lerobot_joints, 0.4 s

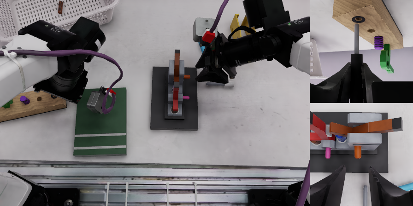R joints 19 94 63 -31 -51 -56, 302 -84 110, 3 82 -57, 100 -3 1, 32. L joints -25 92 63 -66 -25 78, 270 290 100, 12 42 -90, -97 26 -1, 14. Camera -3 17 690, 36 1 -93, 1 -100 -1
{"right_j1.pos": 18.7, "right_j2.pos": 93.8, "right_j3.pos": 62.6, "right_j4.pos": -31.0, "right_j5.pos": -50.5, "right_j6.pos": -56.0, "right_grip.pos": 38, "left_j1.pos": -25.3, "left_j2.pos": 91.8, "left_j3.pos": 63.2, "left_j4.pos": -66.0, "left_j5.pos": -25.3, "left_j6.pos": 78.2, "left_grip.pos": 17}

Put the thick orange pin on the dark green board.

{"right_j1.pos": 18.7, "right_j2.pos": 93.8, "right_j3.pos": 62.6, "right_j4.pos": -31.0, "right_j5.pos": -50.5, "right_j6.pos": -56.0, "right_grip.pos": 36, "left_j1.pos": -25.3, "left_j2.pos": 91.7, "left_j3.pos": 62.7, "left_j4.pos": -66.0, "left_j5.pos": -25.7, "left_j6.pos": 78.7, "left_grip.pos": 0}
